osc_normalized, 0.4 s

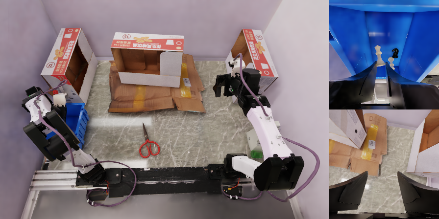R 343 -279 238, 85 19 -48, 21 -98 0, 83. L 231 490 86, 20 1 -98, -2 -100 -2, 24. Camera -191 45 943, 50 -6 -86, -5 -100 4

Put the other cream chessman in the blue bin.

[0.000, 0.000, 0.000, 0.000, 0.000, 0.000, -1.00, -0.002, -0.001, -0.042, 0.000, 0.000, 0.000, 1.00]
